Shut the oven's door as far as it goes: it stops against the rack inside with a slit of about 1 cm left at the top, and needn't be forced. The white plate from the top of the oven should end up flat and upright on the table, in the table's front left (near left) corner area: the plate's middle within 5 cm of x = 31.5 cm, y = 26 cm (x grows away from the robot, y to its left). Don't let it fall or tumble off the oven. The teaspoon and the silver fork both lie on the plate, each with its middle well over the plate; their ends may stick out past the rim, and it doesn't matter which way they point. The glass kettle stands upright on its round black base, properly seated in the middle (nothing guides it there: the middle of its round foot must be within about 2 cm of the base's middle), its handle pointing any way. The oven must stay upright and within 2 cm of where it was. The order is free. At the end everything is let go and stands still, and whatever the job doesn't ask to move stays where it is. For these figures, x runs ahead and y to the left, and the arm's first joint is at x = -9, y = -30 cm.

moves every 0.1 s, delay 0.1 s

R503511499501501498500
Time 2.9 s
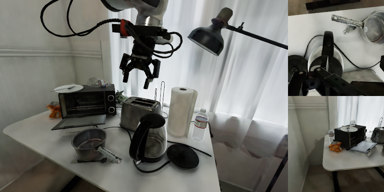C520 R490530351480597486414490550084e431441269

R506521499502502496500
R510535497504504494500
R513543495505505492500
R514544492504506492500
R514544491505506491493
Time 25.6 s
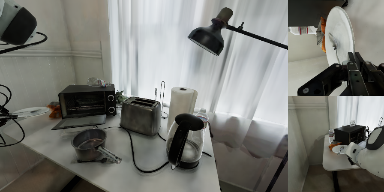C520 R328589387521546586494589454004e402476327

R486518505506502504496
R488516509507502504496
R490512512507501504496
R491508514507501504496
R491499513507501504496
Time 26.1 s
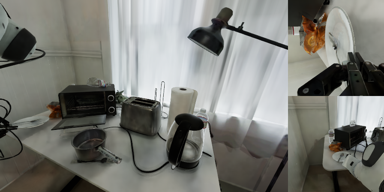C520 R326604386523547585493588453004e395487331

R491495513507501504496
R491492513507500504496
R492493512507500504496
R493494510506500504496
R494496509505500504496
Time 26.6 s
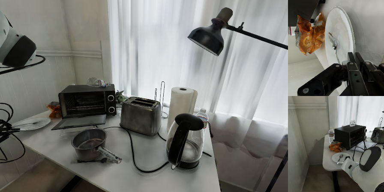C520 R326608388524545586493589455004e393491332

R494498508504500504496
R494499508504500504496
R494500507503500504496
R494501506503501504496
R494501506502501505496
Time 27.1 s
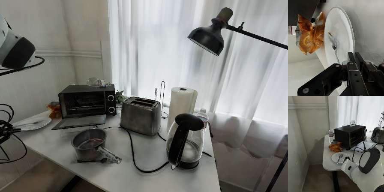C520 R325609389524543587494590457005e392492332

R495501505502501505496
R495500505502500505496
R495499505502500504496
R495498505502500504496
R495497504502500504495
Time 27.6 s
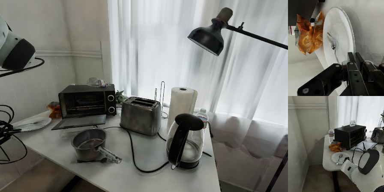C520 R325610389524543587493590457005e391493333

R495497504502500505495
R495497504502500504495
R496497503501500503495
R497497502
R497497501
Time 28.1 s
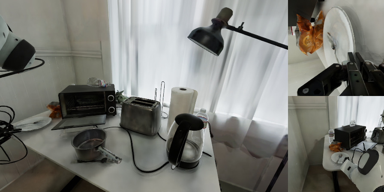C520 R325610390523542588490591459005e391494333

R498497501
R498497500
R498497500
R498498500
R499498500
R499498500
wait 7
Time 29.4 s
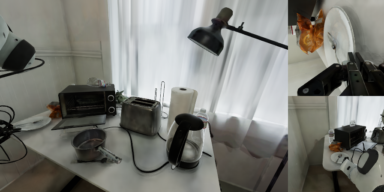C520 R324609390522542588489591459005e391494333

hold
R502499499
R502499499
R502499499500500499514
R502499499500500499512
R502499499500500499511
R503498500
R500496490
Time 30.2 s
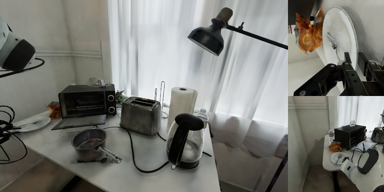C520 R324610390522543588489590458017e391493333

R496494479
R502491467
R510489458501500500500
R513489467
R527490476503500500495
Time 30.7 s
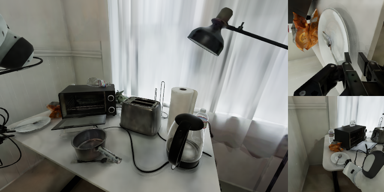C520 R323610381520546587491589455017e392491332

R538491486502500500495
R549493490502500501500
R543493494
R543494493501498502500
R540495493500497503500
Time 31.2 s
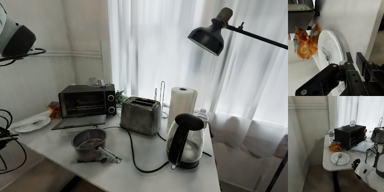C520 R336609375520546587493589455012e397484330

R543495492500496503500
R535495495501496503500
R535494495501496503494
R536494494501496503494
R540494493500496503495
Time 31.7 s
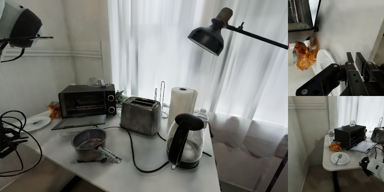C520 R352609372517548586494588452007e404477328

R532494495501496504500
R533493496501496504500
R533493497501496504500
R533494498501496504490
R528493499501497504495
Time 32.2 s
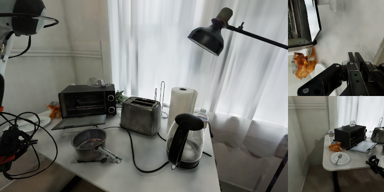C520 R367610368514550586496587450004e411470325

R523494504501497504500
R516494507501498504500
R512494510501498504500
R508494511501498504500
R505495510502498504500
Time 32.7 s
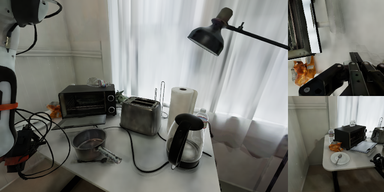C520 R377610368512551585497586449000e416466322

R504495510502499504500
R500496508502499504500
R497496510502499504500
R495496513502499504500
R495496515502499504500
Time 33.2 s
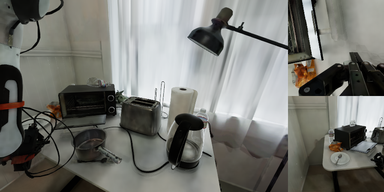C520 R381610369511551585498586449000e417464321

R495496514502500504500
R494497513502500504500
R492497511501500504500
R491497511501499504500
R491497511502499504500
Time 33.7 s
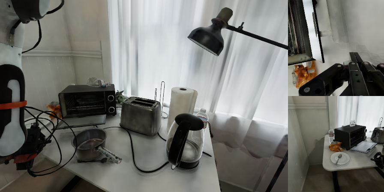C520 R382610370511551585498586449000e418464321

R492496511502500504500
R493497509501500503500
R495499505
R497499503
hold
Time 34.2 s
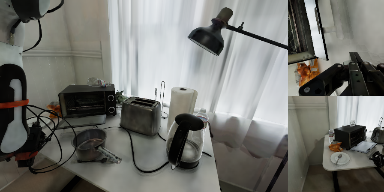C520 R380609372509550586495586450000e418464321

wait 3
R501500508
R502500517
R503501526
R503501530
R503502525
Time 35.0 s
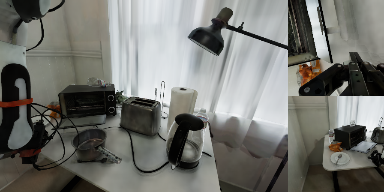C520 R380609377508550586494587450000e419464321

R502503519
R500494512
R499484508
R497471511499499497500
R496459515500499497500
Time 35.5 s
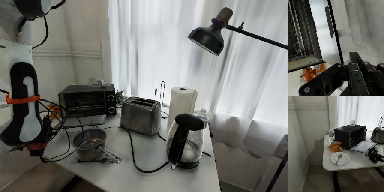C520 R380607383508551586492586450000e420463319

R495448522501500497500
R493440529502500497500
R491439536503500496500
R490442541503500496500
R488448545502500497500
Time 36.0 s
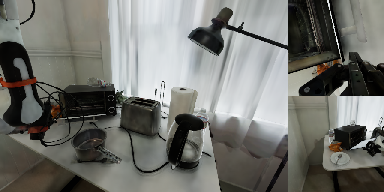C520 R378592391507552585493586449000e420454308

R488455547501500497500
R488463548
R488470547
R490479540
R491487536
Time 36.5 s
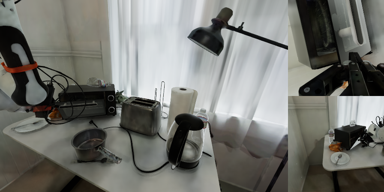C520 R374577406507550586494587451000e420451303

R492495532
R493501529
R495506523498502498500
R495508520498502498500
R496509518498501498500
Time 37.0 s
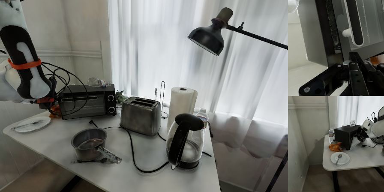C520 R371571416507548587494587452000e421452306

R496509517497501498500
R496509516497501498500
R497509514497501498500
R497509514498502498500
R497509514498502498500
